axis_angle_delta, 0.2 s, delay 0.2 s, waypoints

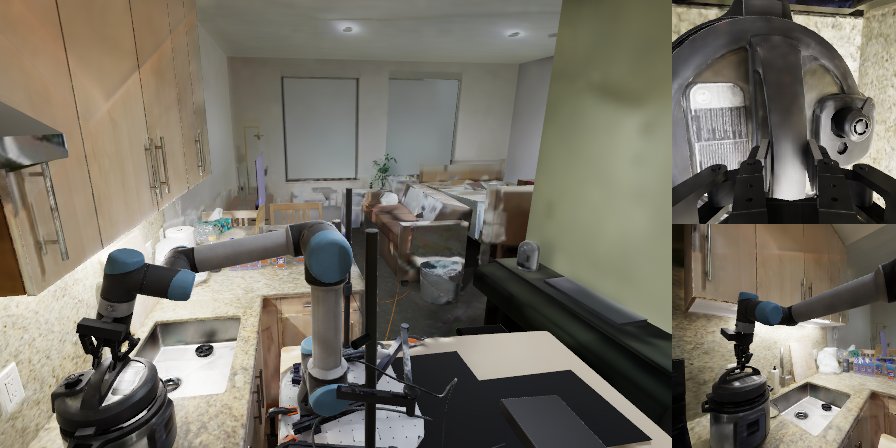R 547 172 466, 31 -1 -95, 95 0 31, 25. Camera 91 998 1042, -14 -95 -28, -99 15 0

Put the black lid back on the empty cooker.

position: 0.0 0.1 -0.4; rotation: -0.13 0.99 0.08 0.4; gripper: 0.0
